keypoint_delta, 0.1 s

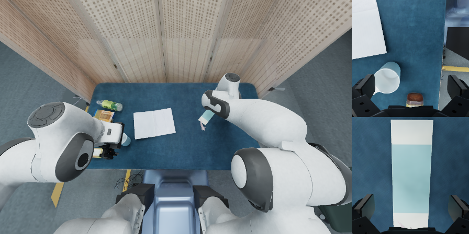R 262 779 386, 0 100 0, 76 0 -65, 85. L -271 559 96, 1 100 -2, 0 -2 -100, 85. Camera 870, 0 93 38, 100 0 0

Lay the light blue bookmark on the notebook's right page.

R500501500501500500500500500
